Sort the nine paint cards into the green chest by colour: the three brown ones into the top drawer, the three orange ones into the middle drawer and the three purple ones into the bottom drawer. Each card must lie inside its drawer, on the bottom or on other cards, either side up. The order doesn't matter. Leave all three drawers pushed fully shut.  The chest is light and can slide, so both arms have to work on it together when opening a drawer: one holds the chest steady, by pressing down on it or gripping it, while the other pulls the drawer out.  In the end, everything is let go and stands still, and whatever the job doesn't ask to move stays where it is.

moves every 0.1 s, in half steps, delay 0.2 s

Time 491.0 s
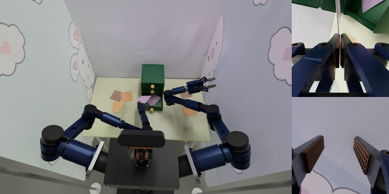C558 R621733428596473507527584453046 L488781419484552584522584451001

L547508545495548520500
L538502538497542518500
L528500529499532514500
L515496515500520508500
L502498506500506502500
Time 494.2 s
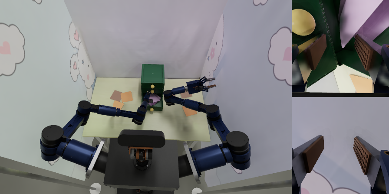C558 R621733428596473507527584453046 L505800445513565575475575439043

hold
L500494492
L497488484
L497486482
L497484484
L497480490502500500509
L500474494506500498509
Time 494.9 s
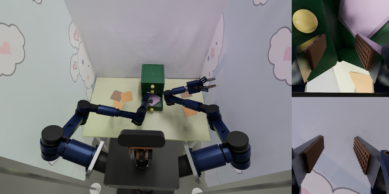C558 R621733428596473507527584453046 L504798442513565575475575439043

L500476494506500498506
L500484496504500500495
L500486498502500500495
L500492498500500500495
hold
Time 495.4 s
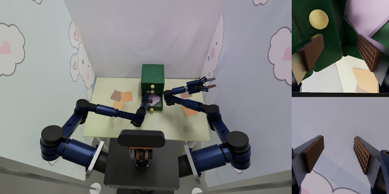C558 R621733428596473507527584453046 L504792441513562577476578442048

hold
hold
L504498496502498496500
L515496487503492488500
L531494476503484478500
L544490463502478470500
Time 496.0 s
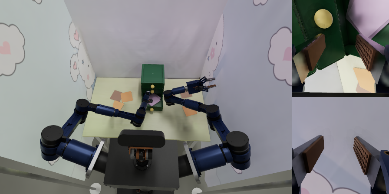C558 R621733428596473507527584453046 L505791440514561578479579442046

L551484453504476464500
L555482447506476460500
L551480447506478460500
L545480449504482464500
L536484458502486472500
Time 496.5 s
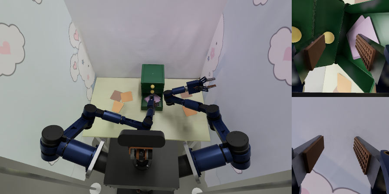C558 R621733428596473507527584453046 L517786429515552584520582446046

L521490473501492484500
L507496490
hold
hold
hold
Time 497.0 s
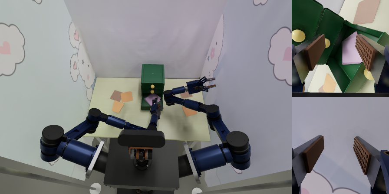C558 R621733428596473507527584453046 L524783422516548586539577450046

hold
L500502500500498498500
L498506498498494492500
L494512492495490486500
L491518490495486480500
L489524487495482474500
L487530485492480470500
L485532483492478466500
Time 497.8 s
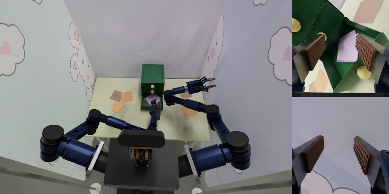C558 R621733428596473507527584453046 L522786420514549586554569452046

L483532481492474464500
L483536477490472465500
L485534477492472464500
L485532477494474464500
L483532477494474464500
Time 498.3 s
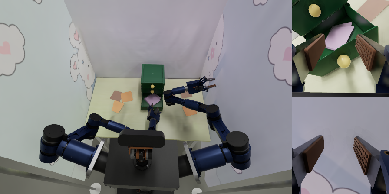C558 R621733428596473507527584453046 L517795415510551585584542465046

L483530479492474466500
L487526479494478470500
L489522481497480474500
L489520485497484480500
L493514490497488486500
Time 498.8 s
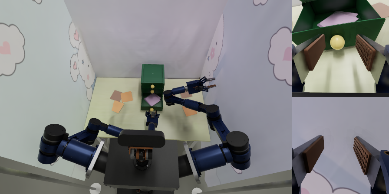C558 R621733428596473507527584453046 L513802410507553584598510486046

L496508494497492490500
hold
hold
hold
hold
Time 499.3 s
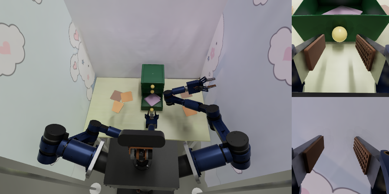C558 R621733428596473507527584453046 L512804408505554584600500493046

hold
L501510514
L500528544
L495530550
L495512526
L500502504
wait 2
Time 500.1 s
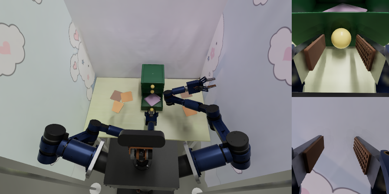C558 R621733428596473507527584453046 L512809415505554584600500494046

hold
L500500502502500500492
L502500504502500500492
L502500500500500500484
L500500500500500500484
L500500500500500500487
L500500500500500500491
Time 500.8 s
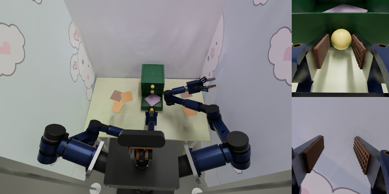C558 R621733428596473507527584453046 L512809416505553584600500494032

L500500502500500500492
L500500500500500500492
L501500512
L501500524
L502498528
L502498528
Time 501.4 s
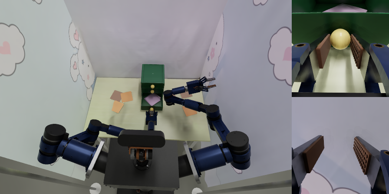C558 R621733428596473507527584453046 L512809417505554584600500494030

L502500528
L501500524
L501498524
L501498526
L502500528
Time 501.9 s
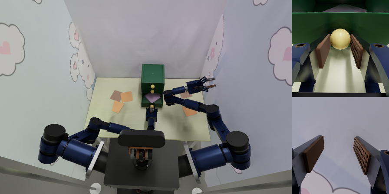C558 R621733428596473507527584453046 L513809424506554584600500494030

L502500528
L502498528
L501498524
L501500524
L501500526
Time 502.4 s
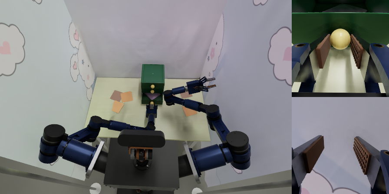C558 R621733428596473507527584453046 L513809432506554584600500493030

L499500526
L502498528
L502498528
L501500524
L501500524
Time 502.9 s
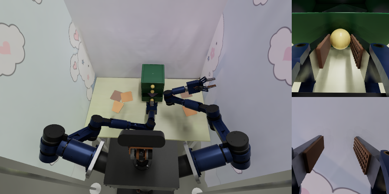C558 R621733428596473507527584453046 L513809439506554584600500494030

L501498526
L502498528
L502500528
L499500518
L501500514
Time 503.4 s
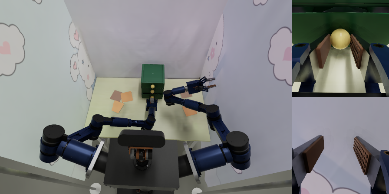C558 R621733428596473507527584453046 L514809446505554584600500494030

L501500518
L501498510500500502516
L500498502500500502516
L500500500500500500512
hold
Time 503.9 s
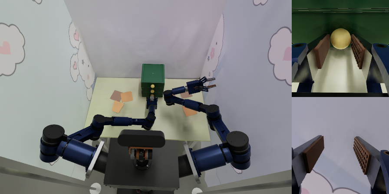C558 R621733428596473507527584453046 L514810450505554584600501494037

hold
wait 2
L500494492
L499488486
L499488484
L499488484
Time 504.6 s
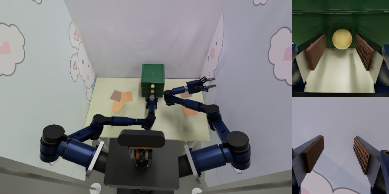C558 R621733428596473507527584453046 L513809449505554584600501494044

L499488484
L499488484
L499482490500500500509
L500474494500500500509
L500482496500500500506
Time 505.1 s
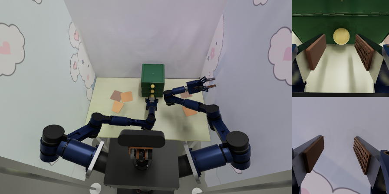C558 R621733428596473507527584453046 L513805444505554584600501494045

L500490498500500500494
L500490498500500500494
L500492500500500500495
hold
hold
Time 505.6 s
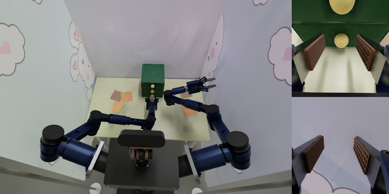C558 R621733428596473507527584453046 L513801443505554584600501494046

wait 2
L482508501498496502500
L436522500489484513500
L387536492479472525500
L363540478472468530500
L364536462468470530500
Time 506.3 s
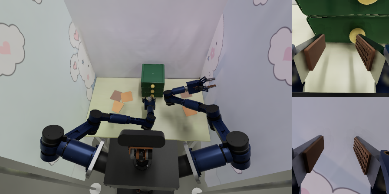C558 R621733428596473507527584453046 L503805443493559580600508503046

L385526458471476528500
L432514468481486517500
L477504487492494504500
hold
hold
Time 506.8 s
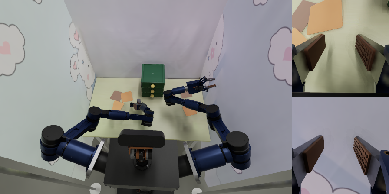C558 R621733428596473507527584453046 L475812434463570560593533519046

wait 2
L497494512
L485476547500494496500
L469450588501486488500
L463418620501482482500
L460384640503480476500
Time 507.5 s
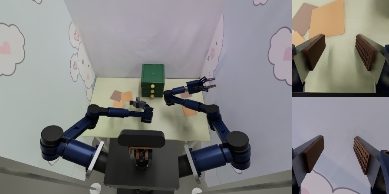C558 R621733428596473507527584453046 L473809440463572558593530521046

L464352648506478466500
L472326642508480460500
L481310627508482456500
L490308607509486453500
L495320582512490459500
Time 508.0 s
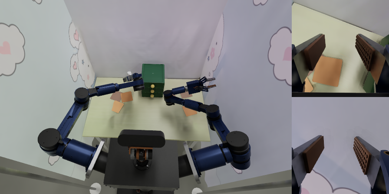C558 R621733428596473507527584453046 L464773477476580554592501539046

L493354558508492467500
L500412532505496480500
L497466512504498494500
L498494502
hold
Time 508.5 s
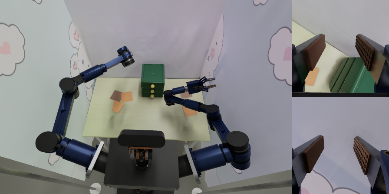C558 R621733428596473507527584453046 L464737493496581559585472544046

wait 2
L512508495498502496500
L539528488491510488500
L573550474487518481500
L602560462484524471500
L620560453482526463500
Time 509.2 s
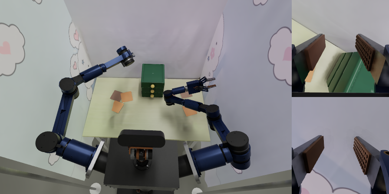C558 R621733428596473507527584453046 L470741491505583556585468541046

L629548451484524457500
L628530453485520455500
L614512462489514455500
L597498473494508456500
L573490482494504464500
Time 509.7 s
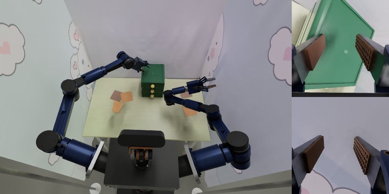C558 R621733428596473507527584453046 L505753479549579538575440528046

L550490491497502474500
L528492496499500484500
L508498500
hold
hold
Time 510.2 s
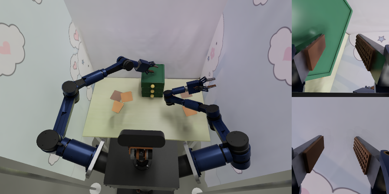C558 R621733428596473507527584453046 L520750475568565534558424528046

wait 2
R491510511494494500500
R462542534478478503500
R421584556458460506500
R375620563442444505500
R333640551436432504500
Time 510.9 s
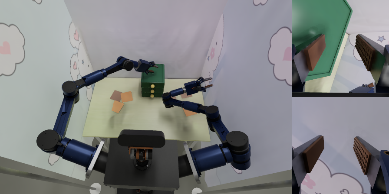C558 R615740434595477522532578446046 L520750475568564534558424528046

R297644527436426502500
R282634498442426497500
R294608471454434497500
R333576459466448498500
R398542468482468499500
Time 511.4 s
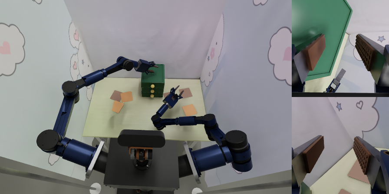C558 R564775442558508581571543444046 L520750475568564534558424528046

R463514486494488500500
R496502496
hold
hold
hold
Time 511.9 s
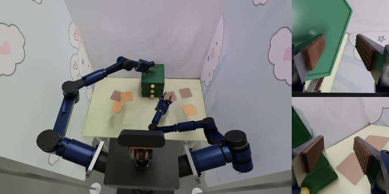C558 R546783437541518589581537455046 L520750475568564534558424528046

R486504505498494496500
R451510515491480486500
R413516521485464475500
R389518518482454467500
R384516510486452465500
R402510503492458470500
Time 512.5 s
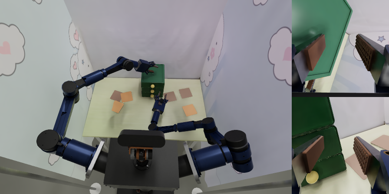C558 R532786441525522594594520471046 L520750475568564534558424528046

R438506499497474482500
R480502499500492494500
hold
hold
hold
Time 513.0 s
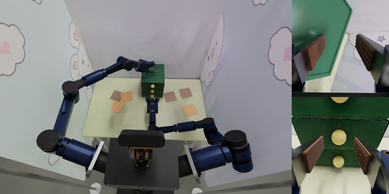C558 R514788441504524597600501496046 L520750475568564534558424528046

hold
R498502506 L500508500
R499504510 L500516500
R501502510 L500518500
R500500508 L502512498
R501500510 L500510498
R501502510 L500512500
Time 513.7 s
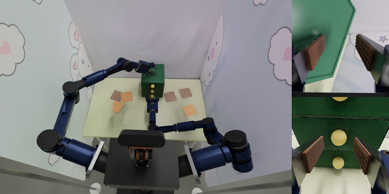C558 R514788443504524597600500496046 L520753475568564534558423528046

R501502510 L500512500
R500502508 L500512500
R500500506 L500508500
R500500506
R500502506 L500502500
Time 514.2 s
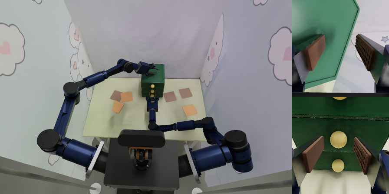C558 R514789445504524597600500496046 L520756475568564534558424528046

R500502506 L500504500
R500502506
R500500506 L500502500
R500500506 L500504500
R500502504
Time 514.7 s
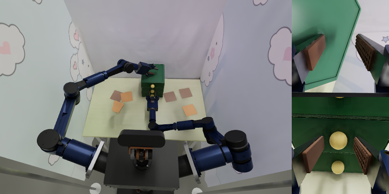C558 R514789447504524597600500496046 L520757475568564534558424528046

R500502504
R500500504
R500500504 L500502500
R500500504502500500500 L500504500
R500500504
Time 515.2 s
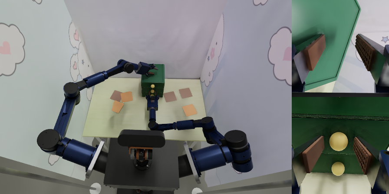C558 R514790448504524597600500496046 L520757475569564534558423528046

R500502504
R500502506 L500504500
R498500506
R500500504
hold
